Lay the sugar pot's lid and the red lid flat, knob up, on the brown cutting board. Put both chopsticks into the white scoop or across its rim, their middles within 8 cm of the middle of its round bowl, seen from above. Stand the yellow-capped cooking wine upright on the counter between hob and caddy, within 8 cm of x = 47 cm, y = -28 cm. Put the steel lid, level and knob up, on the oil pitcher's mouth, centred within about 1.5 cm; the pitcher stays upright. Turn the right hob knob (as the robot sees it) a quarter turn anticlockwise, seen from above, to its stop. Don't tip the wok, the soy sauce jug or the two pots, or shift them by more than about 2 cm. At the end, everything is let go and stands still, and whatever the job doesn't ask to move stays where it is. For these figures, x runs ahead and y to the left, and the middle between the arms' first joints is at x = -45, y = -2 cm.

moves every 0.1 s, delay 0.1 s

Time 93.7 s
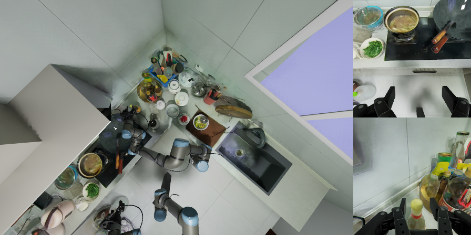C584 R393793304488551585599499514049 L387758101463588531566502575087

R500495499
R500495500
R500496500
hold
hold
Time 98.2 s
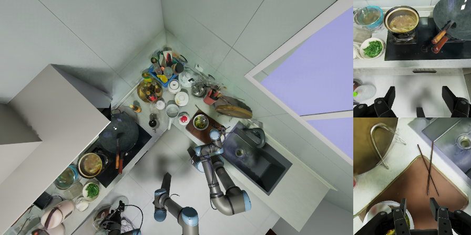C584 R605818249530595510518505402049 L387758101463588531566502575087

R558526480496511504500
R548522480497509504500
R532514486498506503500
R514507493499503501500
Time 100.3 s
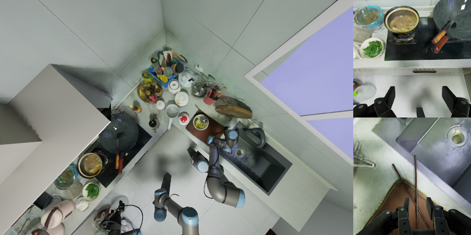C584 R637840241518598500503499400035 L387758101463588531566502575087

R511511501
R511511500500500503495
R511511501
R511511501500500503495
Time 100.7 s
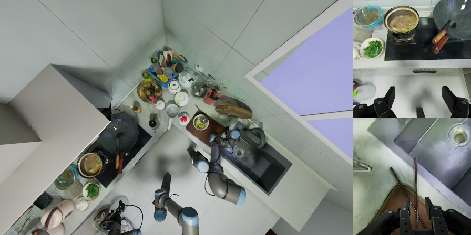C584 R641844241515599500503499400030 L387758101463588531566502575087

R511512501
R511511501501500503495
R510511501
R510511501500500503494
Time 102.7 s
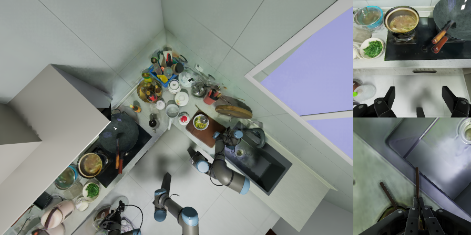C584 R650859241508600500504500400005 L387758101463588531566502575087

R500500500500500500495
hold
hold
hold
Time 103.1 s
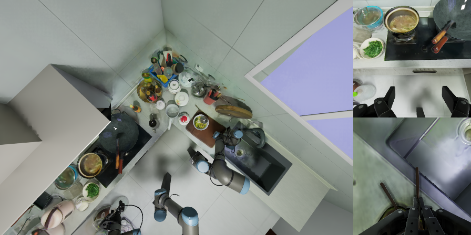C584 R650859241509600500504500400005 L387758101463588531566502575087

hold
R500497500
R500494500
R500489500
R500486501
R500483501
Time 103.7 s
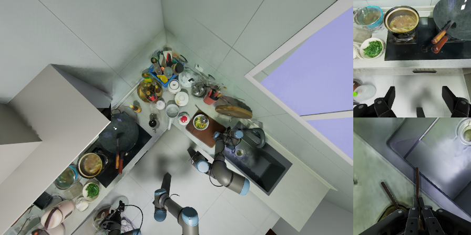C584 R650857241509600500504500400005 L387758101463588531566502575087

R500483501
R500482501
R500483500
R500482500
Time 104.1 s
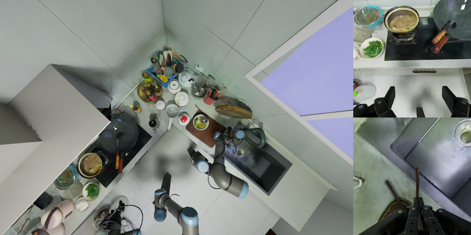C584 R650851241509600500504500400002 L387758101463588531566502575087

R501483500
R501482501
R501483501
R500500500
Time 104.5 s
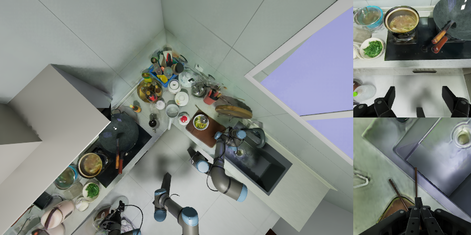C584 R650845241509600500504500400000 L387758101463588531566502575087

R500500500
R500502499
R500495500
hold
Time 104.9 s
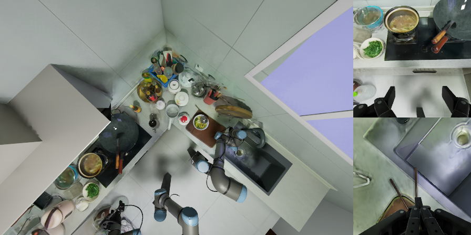C584 R650844241509600500504500400000 L387758101463588531566502575087

hold
R501505501500500500514
R501510501500500500510
R501515501500500500519
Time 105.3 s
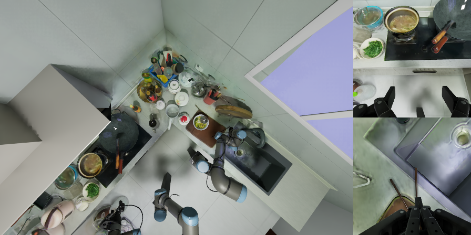C584 R650845241509600500504500400005 L387758101463588531566502575087

R501516499500500500508
R501517499500500500509
R500517498
R499517498
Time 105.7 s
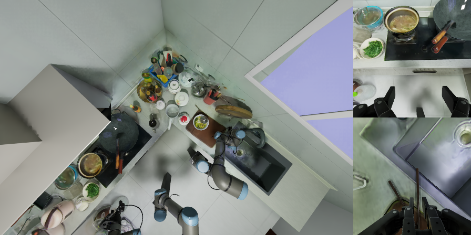C584 R650850241509600501504500400019 L387758101463588531566502575087

R499516498
R499515499
R499515499
R500512499
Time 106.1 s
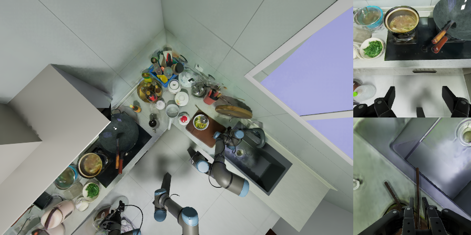C584 R650855241509600501504500400019 L387758101463588531566502575087

R500509499
R500507499
R500507499
R500505499
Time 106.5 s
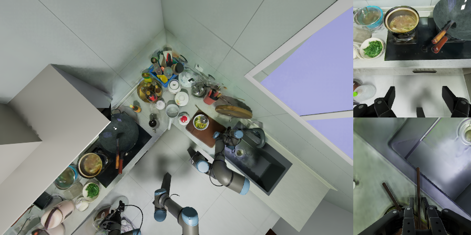C584 R650858241509600501504500400019 L387758101463588531566502575087

R500503499
R500501498499500501480
R500501498499500501480
R500501499499500500480
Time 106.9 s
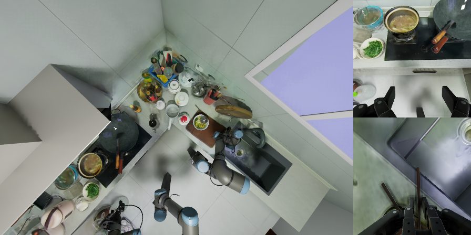C584 R650859241509600500504500400012 L387758101463588531566502575087

R500501500500500500494
hold
R499501499
hold
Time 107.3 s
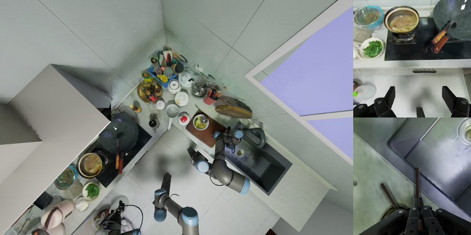C584 R650859241509600500504500400003 L387758101463588531566502575087

hold
hold
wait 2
R499498499
R499496499
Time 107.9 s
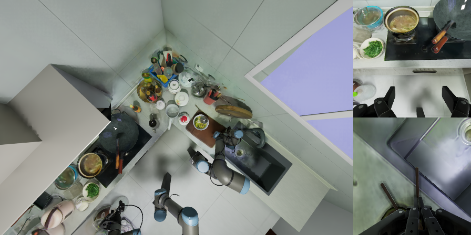C584 R650859241508600500504500400003 L387758101463588531566502575087

R500492499
R501488501
R501485502
R500484501
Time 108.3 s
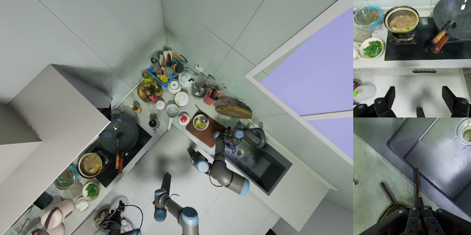C584 R650857241508600500504499400003 L387758101463588531566502575087

R500484501
R501484501
R501484502
R501484502
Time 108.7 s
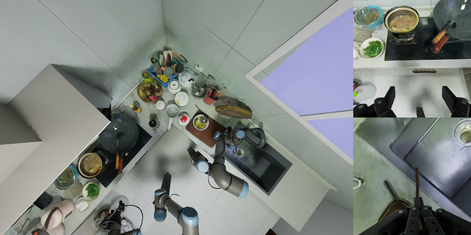C584 R650852241508600500504499400003 L387758101463588531566502575087

R500489501
R500494501
R500498501
hold
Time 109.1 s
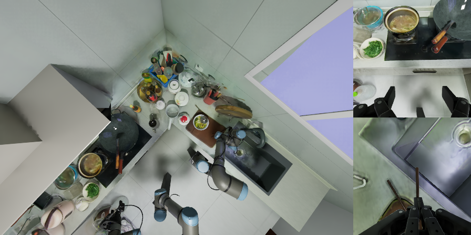C584 R650848241508600500504499400003 L387758101463588531566502575087

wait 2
R491491507500498500496
R465472522500494500496
R431447537501489499496
R403429538501485499496
R396426525501484499496
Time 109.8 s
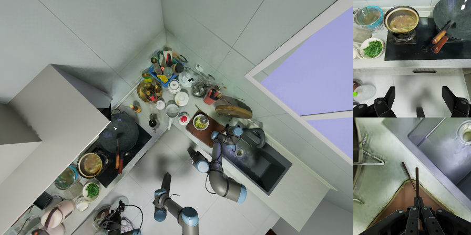C584 R634836249508600501513500401003 L387758101463588531566502575087

R407435509500486500496
R438457500500491500496
R472480498500496500496
R494496499
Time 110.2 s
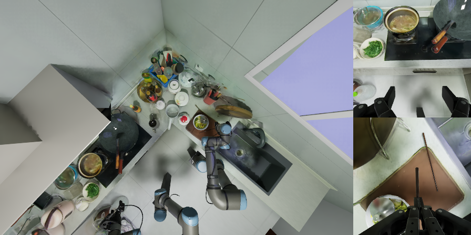C584 R604815253508600502528500404003 L387758101463588531566502575087

hold
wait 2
R495499508500496500496
R479496530500488500496
R454492561501475500496
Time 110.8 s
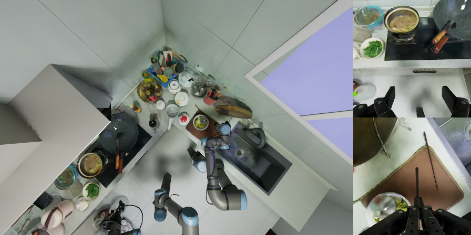C584 R602815255508600503531500405003 L387758101463588531566502575087

R423491588501463499496
R393495602501454499496
R422499568500468499496
R405504565501466500496
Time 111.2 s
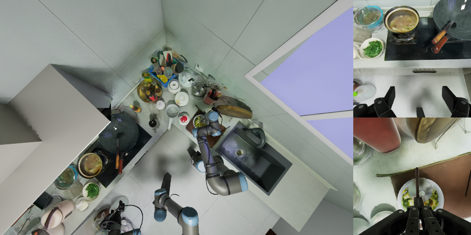C584 R575812285507599507569500428003 L387758101463588531566502575087

R379510564501460499496
R389509557501464500496
R386516542501466499496
R376521532501464499496
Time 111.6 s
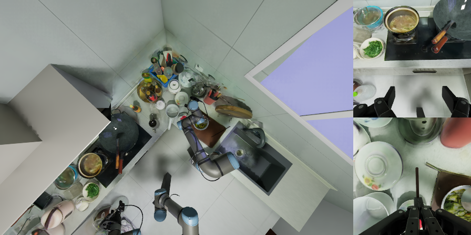C584 R538815305504599511593501463003 L387758101463588531566502575087

R388519527501469499496
R407520513501474499496
R419519506501478500496
R416518505501477500496
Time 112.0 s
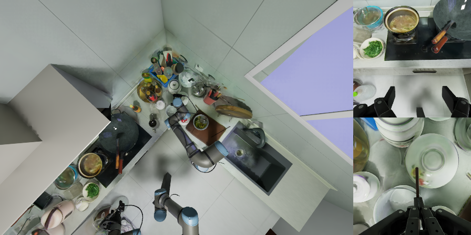C584 R500822313500599513600500500003 L387758101463588531566502575087

R463509500500491500496
R490503500
hold
hold
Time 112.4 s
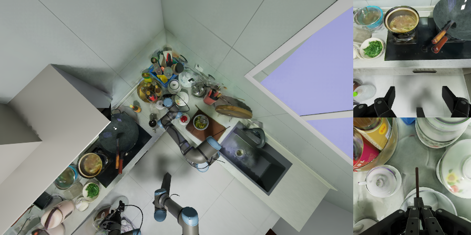C584 R485825314498599513599500513003 L387758101463588531566502575087

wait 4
R501504496
R503508492
R504512488
R505510489
R504511491
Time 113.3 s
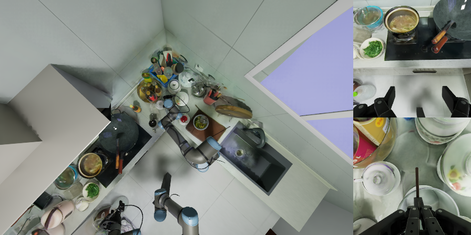C584 R485828311499599513599500514003 L387758101463588531566502575087

R503511493
R501508496
R501506498
R501505499
